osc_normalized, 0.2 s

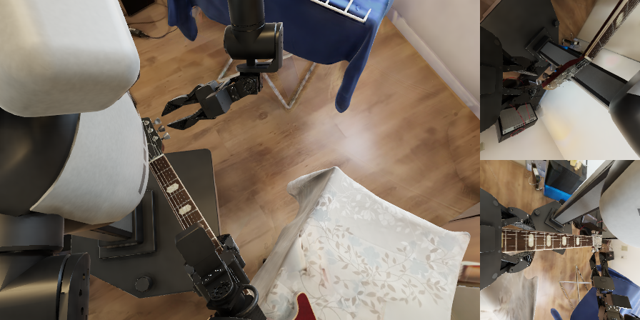R 176 -176 28, -21 45 -87, 90 44 1, 51. L 97 173 -51, -90 -8 -43, -34 76 56, 24. Camera 241 -220 749, 4 30 -95, 99 -13 0

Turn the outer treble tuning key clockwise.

[0.000, 0.000, 0.000, 0.000, 0.000, 0.000, 0.77, -0.016, 0.033, -0.017, 0.188, 0.083, 0.008, 0.49]
